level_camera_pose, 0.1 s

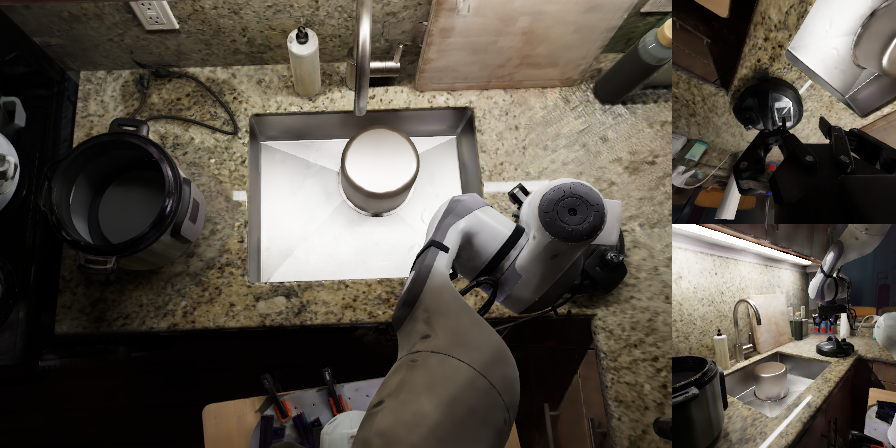R 364 823 198, 30 94 19, -61 3 79, 58. Camera 989, 0 97 23, 100 0 0
R591706300530594519439503579058

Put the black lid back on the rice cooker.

R603704299526594521435501576058
